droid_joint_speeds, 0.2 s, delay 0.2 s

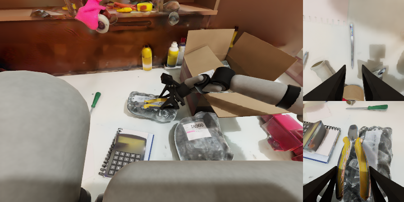R joints -42 52 -53 -119 29 24 -47, 442 17 117, -4 77 -64, 100 5 -1, 61. L joints -38 105 -52 -99 -50 -55 -25, 294 499 86, 0 1 -100, -57 82 1, 31. Torso joints 702. Base. Camera 63 60 517, 70 0 -72, 0 -100 0

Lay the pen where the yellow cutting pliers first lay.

[0.00, 0.00, 0.00, 0.00, 0.00, 0.00, 0.00, 0.67, 0.18, -0.20, 0.00, 0.15, -0.17, 0.10, 0.10, 0.65, 0.000, 0.000, 0.000, 0.00]
